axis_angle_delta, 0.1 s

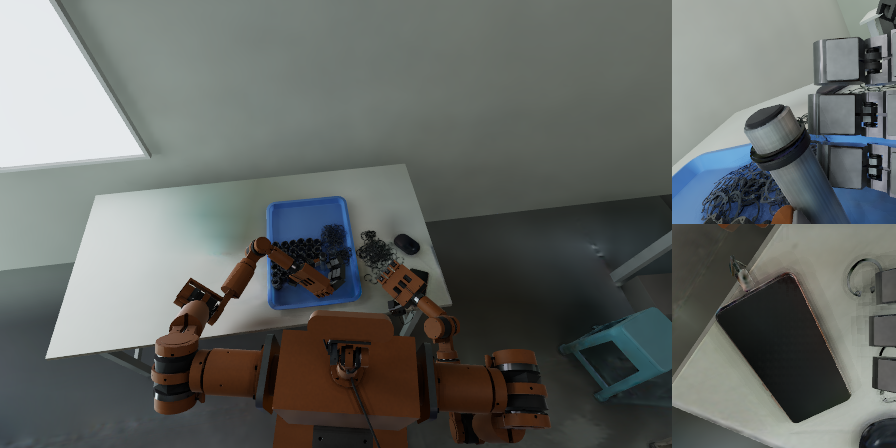R 398 -214 44, -16 -46 -87, -98 21 6, 86, tips -130 -42 141, -189 -136 123, -167 -168 125, -141 -194 112. L 541 105 66, 98 -17 -10, -15 -97 20, 26, tips -135 63 125, -126 99 122, -98 121 122, -74 144 110. Camera -166 12 1399, 56 4 -83, 6 -100 0

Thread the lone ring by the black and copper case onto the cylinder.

right position: -0.3 0.2 0.0; rotation: 0.05 0.00 -1.00 1.1; gripper: 8.5; thumb: 0.0 -0.1 -0.1; index: 0.0 0.0 0.0; middle: 0.0 0.0 0.0; ring: 0.0 0.0 0.0
left position: -0.1 0.0 -0.2; rotation: -0.35 -0.27 0.90 0.2; gripper: 2.5; thumb: 0.0 -0.1 0.1; index: 0.0 0.0 0.0
